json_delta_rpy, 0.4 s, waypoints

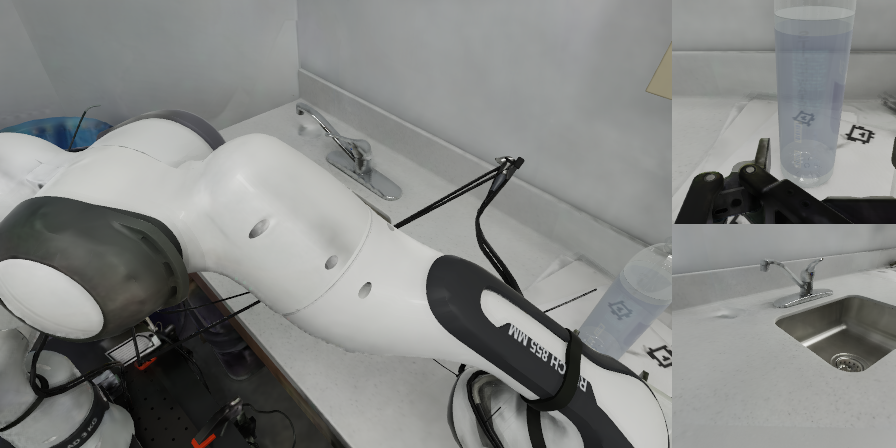R 594 -529 130, 97 3 -23, 3 -100 -2, 88. Camera 103 -477 676, 51 51 -69, 71 -71 0

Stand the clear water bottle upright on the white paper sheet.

{"arm": {"position": {"x": -2.9, "y": 5.7, "z": 4.6}, "rotation": {"roll": -0.7, "pitch": -0.9, "yaw": 1.3}}}
